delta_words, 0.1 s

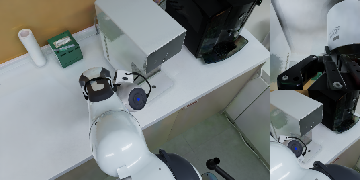R -123 910 491, -38 77 51, -79 2 -62, 7. Camera 1019, 0 88 47, 100 0 0

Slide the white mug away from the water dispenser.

R left 23 up 7 away 17 tipaway 1 ccw 1 tipleft 2 close 7
